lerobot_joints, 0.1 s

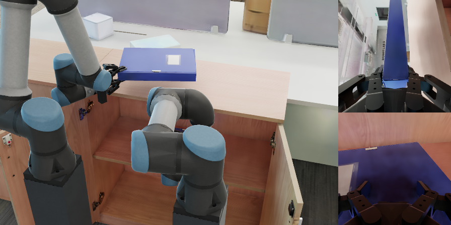R joints -168 13 69 -228 -106 11, 687 -37 51, 83 -10 -54, -12 -99 0, 85. L joints -191 -71 142 -71 -248 -90, 493 198 521, 84 -54 0, 0 0 -100, 35. Camera -902 -421 1336, 80 24 -55, 29 -96 0
{"right_j1.pos": -168.0, "right_j2.pos": 13.1, "right_j3.pos": 69.3, "right_j4.pos": -228.2, "right_j5.pos": -105.7, "right_j6.pos": 10.7, "right_grip.pos": 100, "left_j1.pos": -191.0, "left_j2.pos": -71.1, "left_j3.pos": 142.2, "left_j4.pos": -70.8, "left_j5.pos": -248.4, "left_j6.pos": -90.0, "left_grip.pos": 41}

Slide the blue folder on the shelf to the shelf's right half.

{"right_j1.pos": -169.9, "right_j2.pos": 13.0, "right_j3.pos": 70.4, "right_j4.pos": -228.8, "right_j5.pos": -104.8, "right_j6.pos": 10.1, "right_grip.pos": 100, "left_j1.pos": -191.0, "left_j2.pos": -71.1, "left_j3.pos": 142.2, "left_j4.pos": -70.8, "left_j5.pos": -248.4, "left_j6.pos": -90.0, "left_grip.pos": 0}
